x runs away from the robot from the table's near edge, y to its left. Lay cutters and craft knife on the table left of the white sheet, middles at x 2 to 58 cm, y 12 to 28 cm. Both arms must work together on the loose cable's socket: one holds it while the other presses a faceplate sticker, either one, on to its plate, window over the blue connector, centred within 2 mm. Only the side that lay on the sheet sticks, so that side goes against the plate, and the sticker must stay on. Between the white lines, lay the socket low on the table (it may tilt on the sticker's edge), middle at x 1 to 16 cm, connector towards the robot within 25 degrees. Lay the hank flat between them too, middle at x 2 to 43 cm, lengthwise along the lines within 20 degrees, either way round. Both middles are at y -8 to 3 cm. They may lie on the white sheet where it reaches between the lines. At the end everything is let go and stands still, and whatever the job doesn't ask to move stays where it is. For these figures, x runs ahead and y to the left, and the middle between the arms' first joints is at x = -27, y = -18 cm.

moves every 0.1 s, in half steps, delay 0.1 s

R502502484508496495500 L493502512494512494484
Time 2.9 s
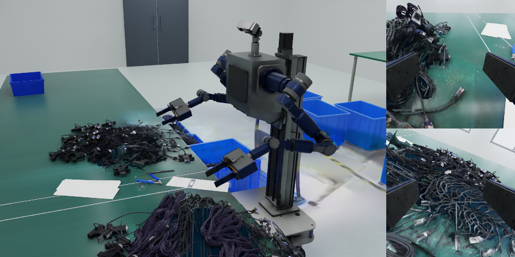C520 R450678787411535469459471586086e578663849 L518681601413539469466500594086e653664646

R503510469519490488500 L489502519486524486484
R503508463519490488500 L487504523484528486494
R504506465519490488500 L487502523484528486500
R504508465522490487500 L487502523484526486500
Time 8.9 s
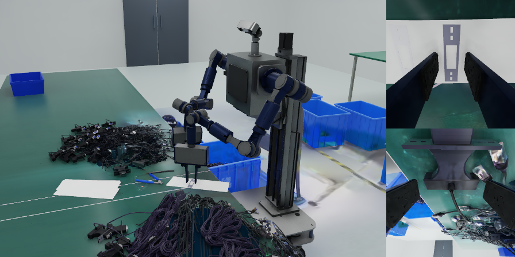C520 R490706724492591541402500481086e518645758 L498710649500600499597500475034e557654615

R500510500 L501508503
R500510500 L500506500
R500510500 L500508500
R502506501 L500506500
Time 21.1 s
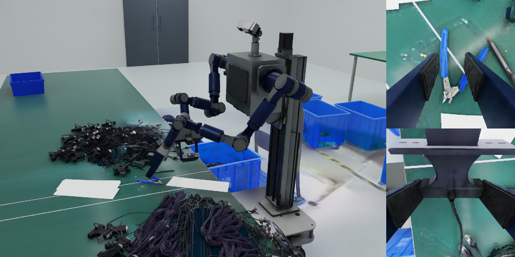C520 R496698689509594468403500474074e535653759 L447703654454587516530498595033e552654634

hold
hold
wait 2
L496510494500496500500
L493520489
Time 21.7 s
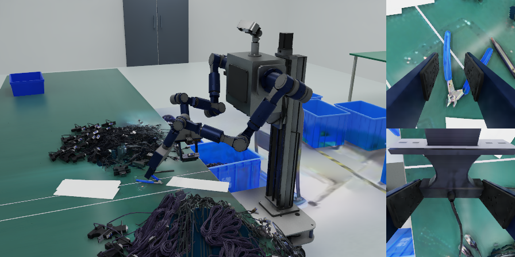C520 R496698689509594468403500474074e535653759 L446704653453587515530500595033e552654633

L496514492500498500500
L499512497
L500514500
L500514500
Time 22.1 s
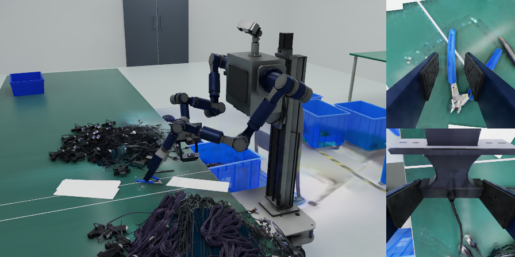C520 R496698689509594468403500474074e535653759 L445707652452587514529500596033e552654633

L500512500
L500510500
L500510500
L500506500
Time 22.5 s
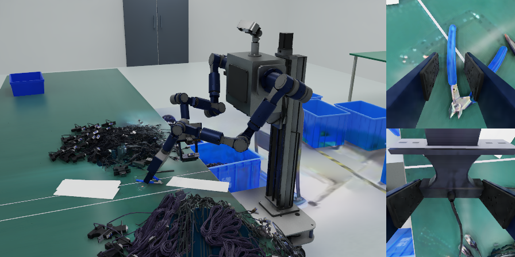C520 R496698689509594468403500474074e535653759 L445709652452587514529500596033e553655633

L500504500
L500506500
L500504500
hold
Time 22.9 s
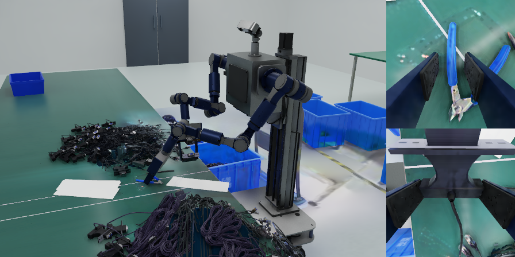C520 R496698689509594468403500474074e535653759 L445710652452587514529500596033e553655633

hold
hold
L500500500500500500467
L500500500500500500467
L500500500500500500488
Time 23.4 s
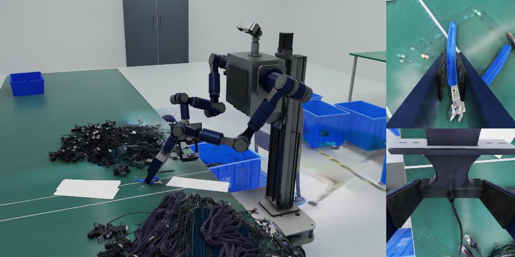C520 R496698689509594468403500474074e535653759 L445710652452587514529500596013e553655633

L500500500500500500488
L500500500500500500488
L500478500
L500454500
L500470500
L499492502
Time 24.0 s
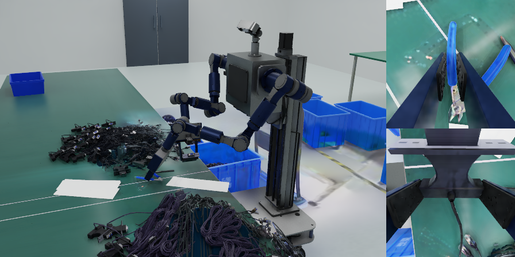C520 R496698689509594468403500474074e535653759 L445705651452587514529501596013e552654633

hold
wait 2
L504500484500492500490e504504501
L511502445501474498490e515514501
L526504399501454498490e527524501
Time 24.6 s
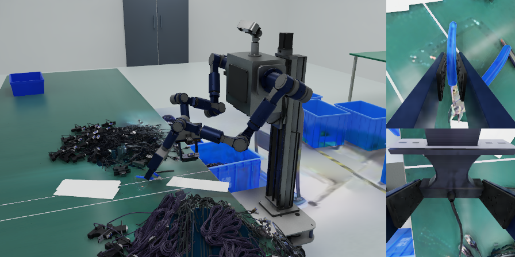C520 R496698689509594468403500474074e535653759 L445705648452587512523500597013e553655633

L545504357501438498490e540532502
L570506330501426498490e545536504
L590506320498420499490e549536505
L602506335498426499490e547532506
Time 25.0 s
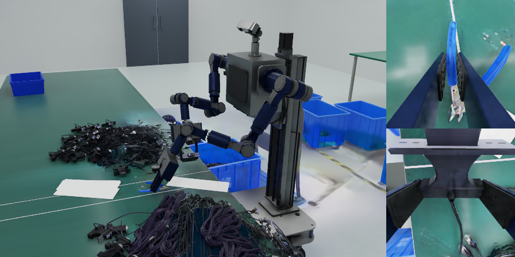C520 R496698689509594468403500474074e535653759 L457705616453587488473499596013e561661634

L596504369498440499490e537524505
L564502423497464501490e525514502
L523500472497488501490e510506502
L504500495
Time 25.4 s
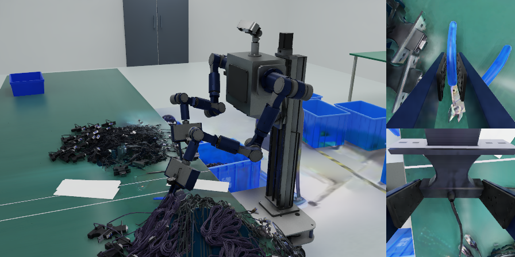C520 R496698689509594468403500474074e535653759 L474706592461587470440501580013e568666634

hold
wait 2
R502498494499494502490e500500500
R511496483501480509490e497494497
R521494465502464518490e496490492
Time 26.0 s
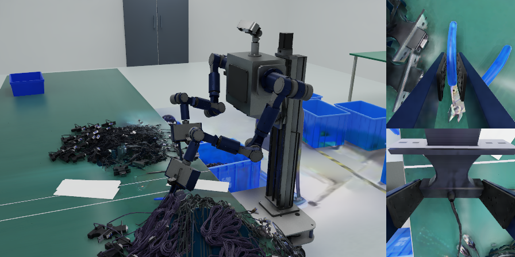C520 R496698688508595469405498470074e534652758 L474706592461587470440501580013e568666634

R530492451502448524490e494484487
R537492445504434531490e493478485
R539496444506426536490e492476482
R538498448509420539490e490472481
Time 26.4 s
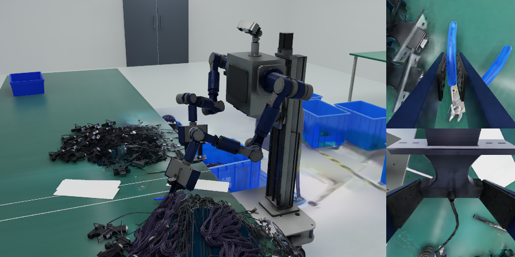C520 R502697678501596473428482432074e533649755 L474706592461587470440501580013e568666634

R533504455514418543490e490470480
R524508462517418547490e490470480
R515512471520422545490e492472482
R503512480521430542490e493472485
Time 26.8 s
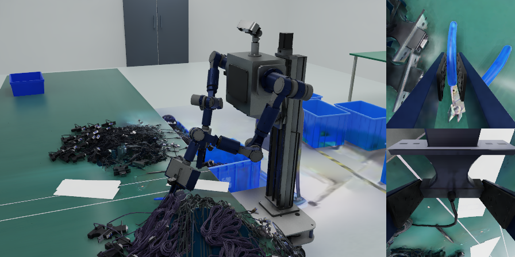C520 R508698669484597480490478403074e531643751 L474706592461587470440501580013e568666634

R495512485522440538490e492476487
R489508490519450535490e495480490
R489506496514464526490e496488494
R492504497508480513490e497494497
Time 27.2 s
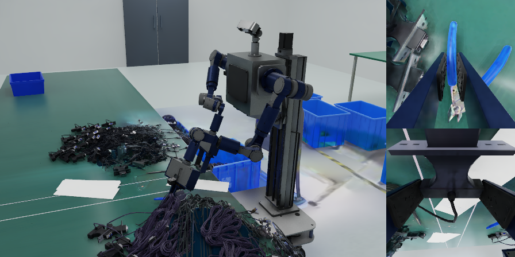C520 R507701666465592483535496406074e530638749 L474706592461587470440501580013e568666634

R496502499503492503490e501496498
hold
hold
hold
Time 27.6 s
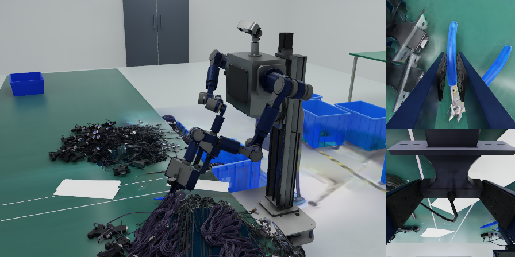C520 R506701665463591483541500409074e529637748 L474706592461587470440501580013e568666634

hold
R500528500 L500512500
R500558500 L500522500
R499546502 L500520500
R500520500 L500516500
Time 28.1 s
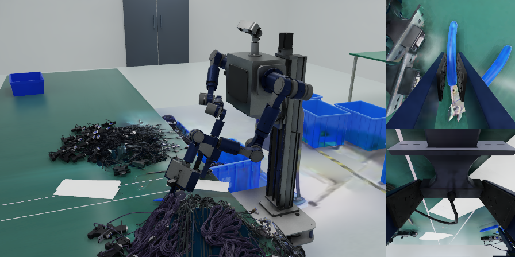C520 R506708665463591483542500409074e530638749 L473708592461587470440501580013e569666634

R500510500 L502512501
R499508502 L500508500
R500504500500502500514 L500504500500498500517
R500502500500502500513 L500500500500498500517
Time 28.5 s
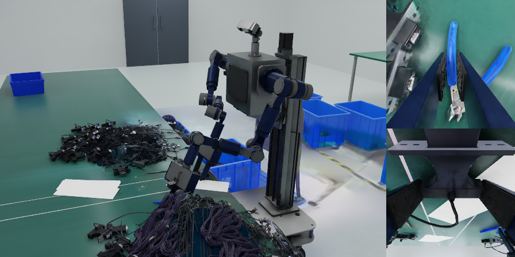C520 R506710665463591483541500409077e530638749 L473710592461587470440500580017e570667635

R499500502502500501505 L500500500501500498506
R502500501
hold
hold
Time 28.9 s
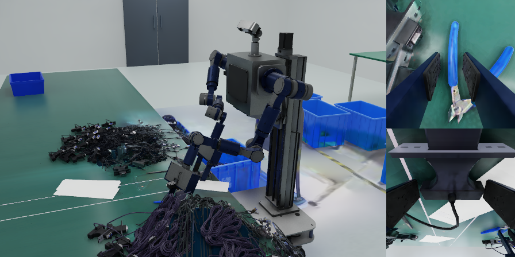C520 R506710665463591483541500409086e530638748 L473711592461587470439501580029e569667635

R500488500 L500488500
R500476500 L500478500
R500462500 L500476500
R500454500 L500478500
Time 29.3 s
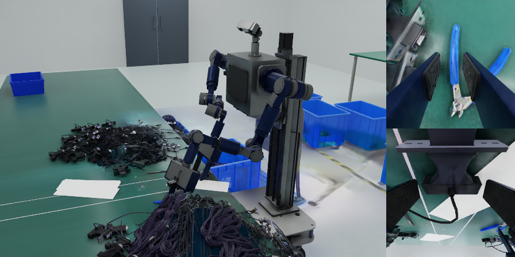C520 R506707665463591483541500409086e530637748 L474708591462587469439501579029e569666634

R501458498 L498482499
R500478500 L500490500
R500482500 L500492500
R500478500 L500492500
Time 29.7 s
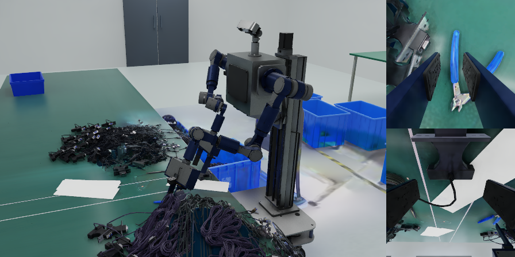C520 R506699665463591483541500409086e529636748 L474705591462587469439501579029e568666634

R501480498 L500492500
R500484500 L500494500
R500486500 L498494499
R500490500 L499494502
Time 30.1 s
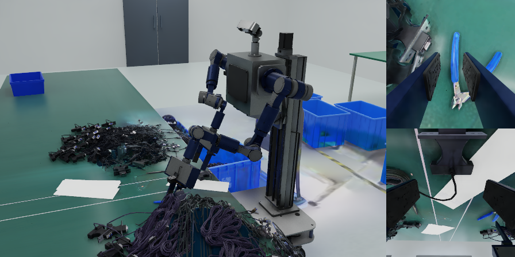C520 R506696665463591483541500409086e529636747 L474704591462587469439501579029e567665634

R500490500 L499496502
R502490501 L500496500
R502490501 L500496500
R501492498 L500496500
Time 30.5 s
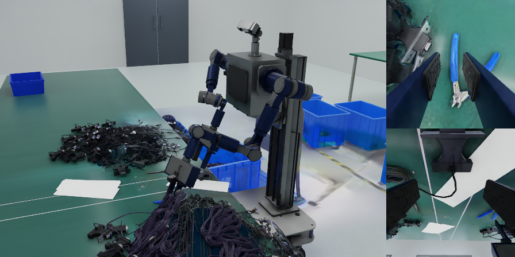C520 R506694665463591483541500409086e529635747 L474703591462587469439501579029e567665634

R501496498
hold
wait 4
R493504508500502500500e494508506
R473512528499510496500e481518517
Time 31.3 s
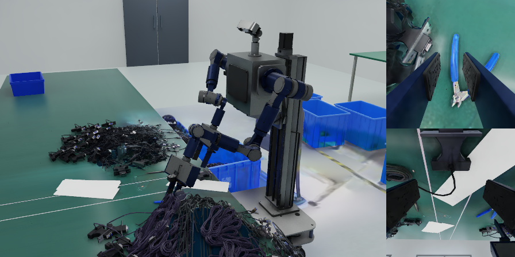C520 R506692665463591483541500409086e528635748 L474702591462587469439501579029e567665634

R448522556501520492500e464530529
R426530582503530491500e450536544
R411530606503536491500e439542557
R394526628503542492500e426544575
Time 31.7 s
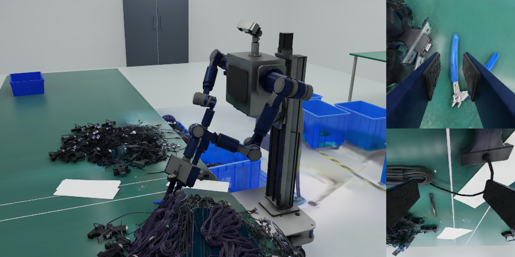C520 R494697679466594490525499403086e520641755 L474702591462587469439501579029e567665634

R391516643503544492500e422540587
R389502660502544494500e421536601
R397488667501542498500e425526609
R407476669502540501500e429516615
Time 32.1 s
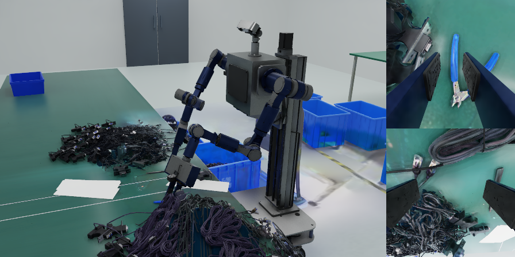C520 R472699710470595502492499400086e504649774 L474702591462587469439501579029e567665634

R418466668502536505500e436506613
R435460655502530507500e448498609
R452460640502526507500e458492598
R464462612504522508500e468488578
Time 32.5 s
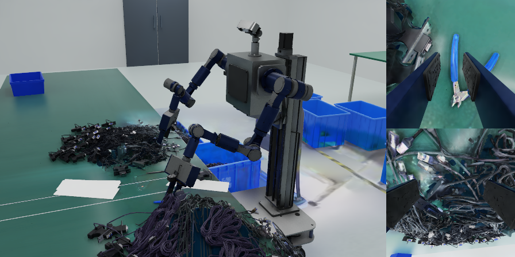C520 R456691744468594510467499406086e491651796 L474702591462587469439501579029e567665634

R476470585504516506500e477488558
R488482551501508503500e489494536
R496494518e497498514
R499500504
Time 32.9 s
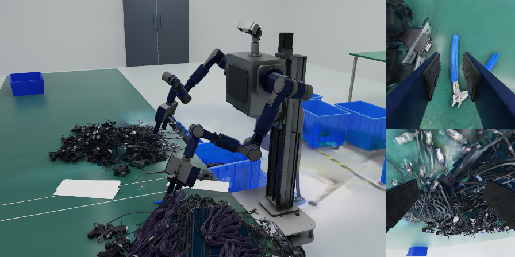C520 R452686760466593515458500409086e487649808 L474702591462587469439501579029e566665634

hold
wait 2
L486504527502504501500e496498505
L457514597507516498500e482492521
L431522679511528493500e464480540
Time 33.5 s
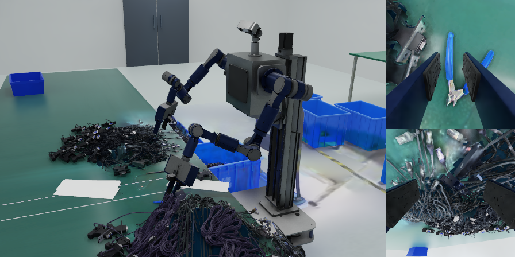C520 R452686760466593515458500409086e487649808 L471703597461588472442501581029e565664636

L423518742512536491500e452470555
L436506766507540492500e449462565
L457496761502540494500e452458568
L478488726497536497500e461458562
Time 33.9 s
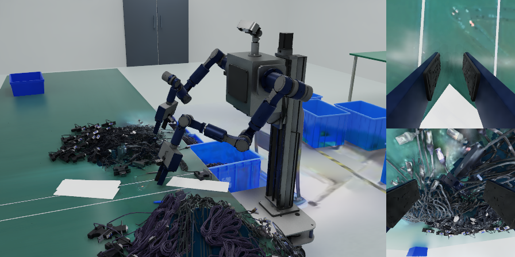C520 R452686760466593515458500409086e487649808 L458707648462592488465498594029e556658647

L493484667494528498500e469462550
L500488596496514499500e482476532
L498494535e493490512
L500498506
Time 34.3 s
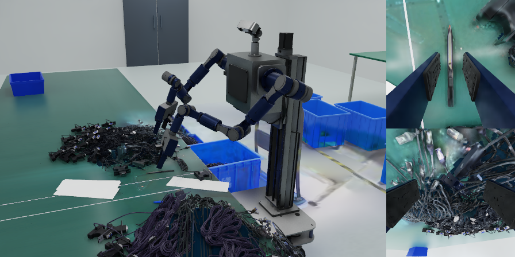C520 R452686760466593515458500409086e487649808 L456704679461592493482500598029e550651656

hold
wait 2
L496512494
L495522492
L494520494500498500500
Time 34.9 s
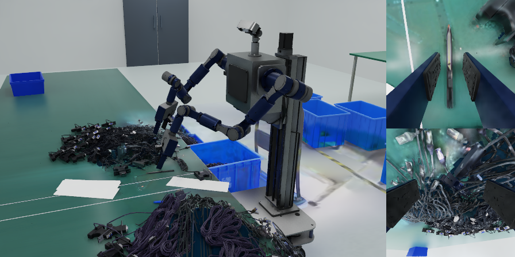C520 R452686760466593515458500409086e487649808 L455705679461592492482500598029e550651656

L497512497
L498510499
L500510500
L500510500
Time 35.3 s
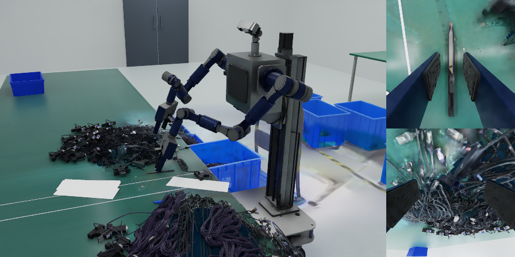C520 R452686760466593515458500409086e487649808 L455708678461592492481500598029e550651656

L500510500
L500510500
L500506500
L500504500
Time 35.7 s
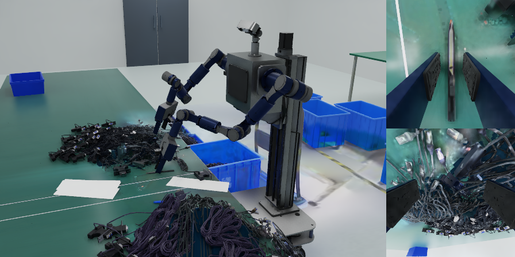C520 R452686760466593515458500409086e487649808 L454710678461592492481500598029e550651656

L500506500
L500504500
hold
hold
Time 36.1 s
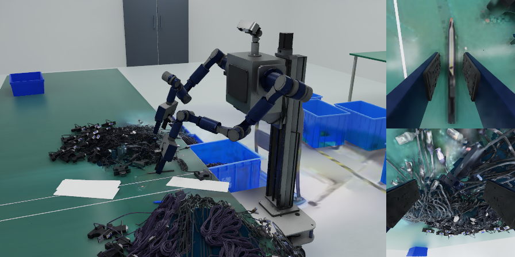C520 R452686760466593515458500409086e487649808 L454711678461592492481500598029e550651656

hold
L500500500500500500471
L500500500500500500471
L500500500500500500492
L500500500500500500492
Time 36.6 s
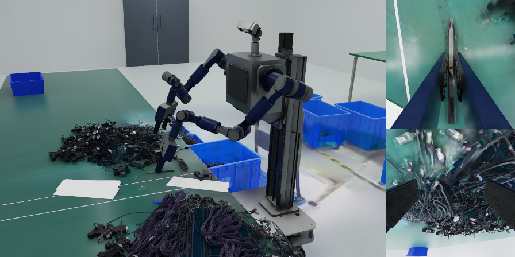C520 R452686760466593515458500409086e487649808 L454711678461592492481500598009e550651656

L500500500500500500492
L500470500
L500442500
L498432499
L500432500
L500460500
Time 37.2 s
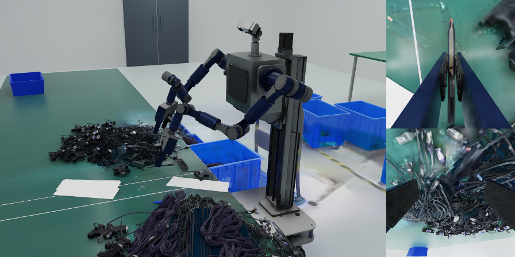C520 R452686760466593515458500409086e487649808 L455700677461592491480501598009e548649656

L499490502
hold
hold
L502500494502498501492e504504499
L506496479503494503492e513514500
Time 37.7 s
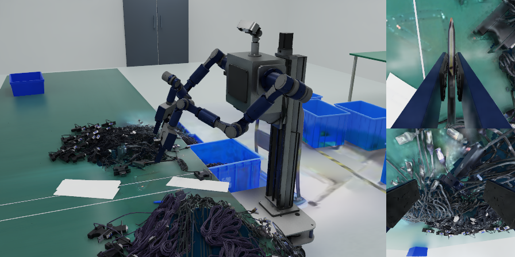C520 R452686760466593515458500409086e487649808 L454696677461592492480500598009e548649656

L509494457505488504492e523526502
L519496430507482505492e533534501
L534500400507474505492e544542503
L554506373506468502492e552544504
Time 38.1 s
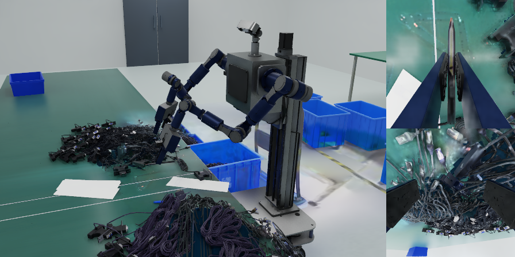C520 R452686760466593515458500409086e487649808 L457694666458591492470495595009e553654657

L576512353502462501492e557544506
L602522341501458498492e563542508
L620524344498458495492e561538509
L629524355496458494492e557530508
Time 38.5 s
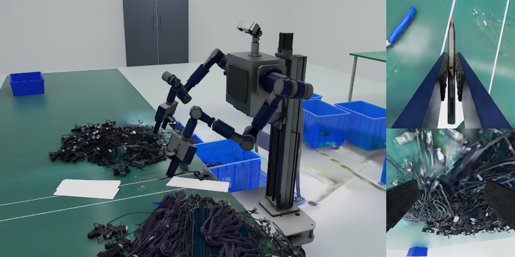C520 R452686760466593515458500409086e487649808 L475697633462591481444494583009e565663658

L626522380495462492492e550524508
L604514412496472492492e536516507
L565508449498484495492e522510504
L523504483499494497492e510504502
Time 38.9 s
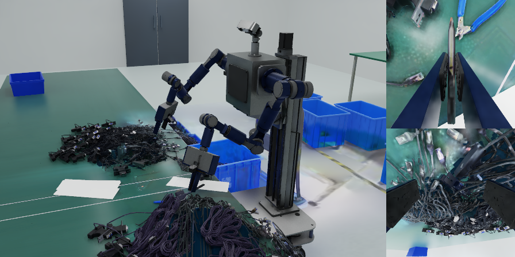C520 R452686760466593515458500409086e487649808 L499701610473592470425500566009e575668660

hold
hold
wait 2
L500528500
L500552500
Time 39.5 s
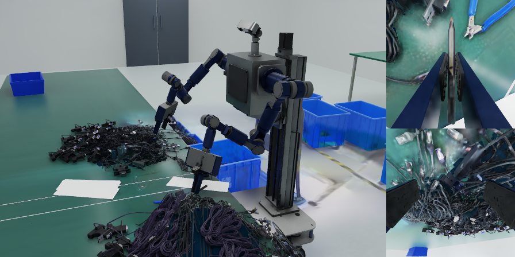C520 R452686760466593515458500409086e487649808 L501703608474592470424500565009e576668660

L502538501
L502520501
L500514500
L500510500
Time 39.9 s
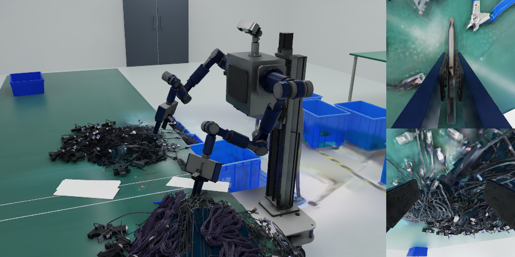C520 R452686760466593515458500409086e487649808 L501709609474592470424500565009e579670660

L501508498
L501504498500500500518
L500500500499500502518
L500500500499500502507
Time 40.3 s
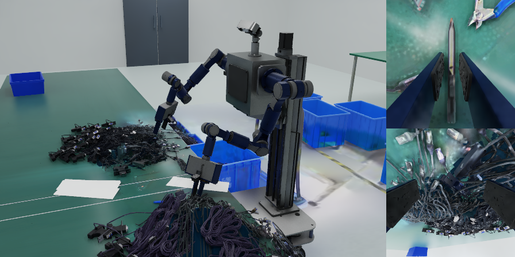C520 R452686760466593515458500409086e487649808 L501711608474592470424500565023e580670660

hold
hold
hold
L500488500
L500476500
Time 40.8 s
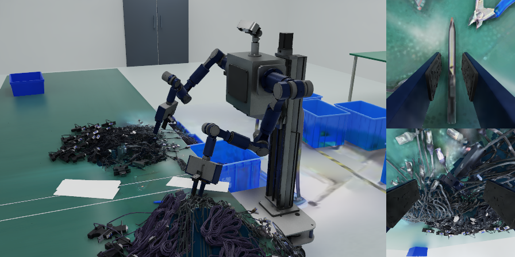C520 R452686760466593515458500409086e487649808 L501711609474592470424500565026e580670660

L499462502500500500539
L498448499500500500539
L498468499500500500516
L498492499
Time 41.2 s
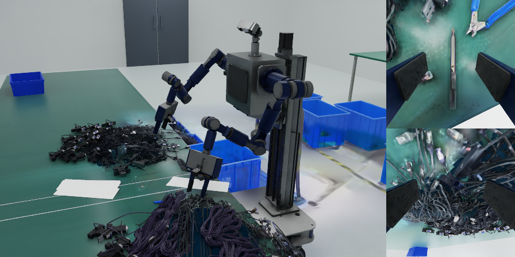C520 R452686760466593515458500409086e487649808 L502704608474592470424501565065e577669659

hold
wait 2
L492500510500506500500e498500499
L466498535502524501500e491498495
L438494567504544499500e483494489
